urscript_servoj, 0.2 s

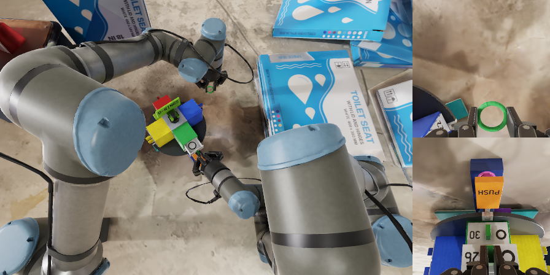R joints 4 -136 -141 38 47 -133, 279 23 151, 63 44 -64, -57 82 0, 9. L joints -119 -136 -78 -58 90 318, 571 -23 166, 0 0 -100, 22 -97 0, 35. Camera 75 7 945, 33 -1 -94, -1 -100 1
servoj([0.0755, -2.3720, -2.4612, 0.6694, 0.8238, -2.3162]) # right
rq_move(229) # right
servoj([-2.0772, -2.3816, -1.3544, -1.0102, 1.5641, 5.5511]) # left
rq_move(155) # left

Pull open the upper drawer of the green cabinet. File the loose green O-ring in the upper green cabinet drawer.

servoj([0.0821, -2.3688, -2.4668, 0.6682, 0.8199, -2.3084]) # right
rq_move(255) # right
servoj([-2.0803, -2.3552, -1.3853, -1.0056, 1.5634, 5.5321]) # left
rq_move(255) # left
